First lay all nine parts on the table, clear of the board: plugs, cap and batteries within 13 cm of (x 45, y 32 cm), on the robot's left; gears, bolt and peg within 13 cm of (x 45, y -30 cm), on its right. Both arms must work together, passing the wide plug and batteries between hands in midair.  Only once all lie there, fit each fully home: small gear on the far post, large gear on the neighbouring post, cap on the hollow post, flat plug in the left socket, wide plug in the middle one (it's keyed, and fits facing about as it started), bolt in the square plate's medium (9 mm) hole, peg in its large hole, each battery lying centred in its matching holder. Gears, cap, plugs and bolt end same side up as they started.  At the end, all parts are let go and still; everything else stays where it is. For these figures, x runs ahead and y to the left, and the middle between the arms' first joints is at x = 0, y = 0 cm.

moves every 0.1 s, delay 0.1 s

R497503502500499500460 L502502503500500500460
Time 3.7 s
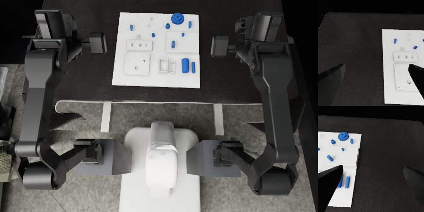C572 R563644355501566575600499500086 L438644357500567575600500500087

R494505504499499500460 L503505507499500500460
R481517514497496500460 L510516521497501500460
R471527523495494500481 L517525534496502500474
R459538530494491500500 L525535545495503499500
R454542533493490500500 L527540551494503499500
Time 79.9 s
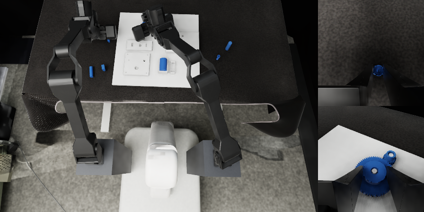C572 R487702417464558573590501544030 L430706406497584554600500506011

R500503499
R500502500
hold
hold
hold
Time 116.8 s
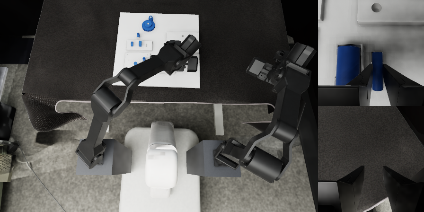C572 R606679340526584548587501451026 L515701363501589545600500497012

hold
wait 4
L501500500
L501501501
hold
L500502500
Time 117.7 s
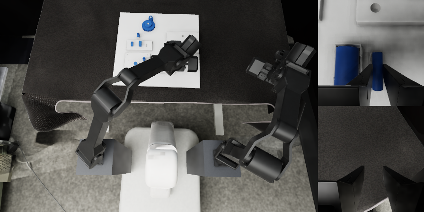C572 R606679340526584548587501451026 L516701363502589545600500497012

L499503500
L499505500
L500506501
L500504500
L500503500
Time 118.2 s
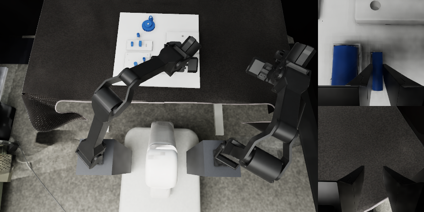C572 R606679340526584548587501451026 L516703363502589545600500497012

hold
hold
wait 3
L500500500500501500514
L500500500500501500514
L500500500500500500509
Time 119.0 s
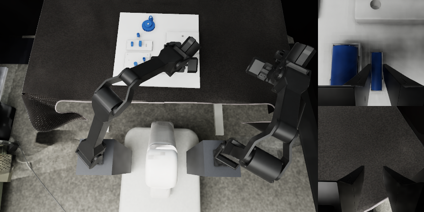C572 R606679340526584548587501451026 L516703363502589545600500496022

hold
L500492499
L499485499
L499469499
L499458499
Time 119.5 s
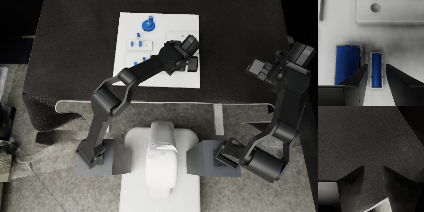C572 R606679340526584548587501451026 L516700363502589545600500496024

L499459499
L499468499
L499484500
L500493500
hold
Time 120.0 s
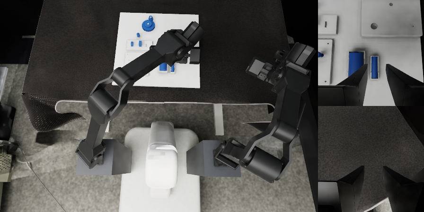C572 R606679340526584548587501451026 L516685363502589545600500496024

hold
hold
hold
hold
hold
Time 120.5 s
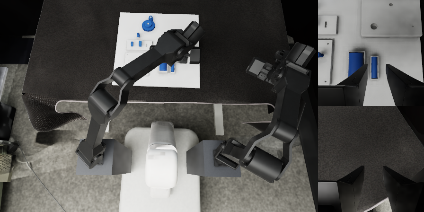C572 R606679340526584548587501451026 L516685363502589545600500496024

hold
hold
hold
hold
hold
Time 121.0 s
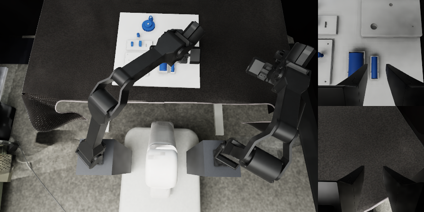C572 R606679340526584548587501451026 L516685363502589545600500496024

hold
hold
hold
hold
hold
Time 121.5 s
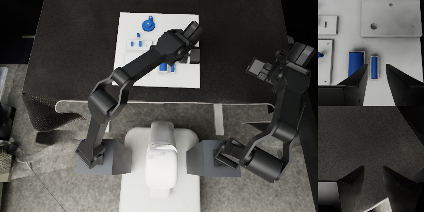C572 R606679340526584548587501451026 L516685363502589545600500496024

done
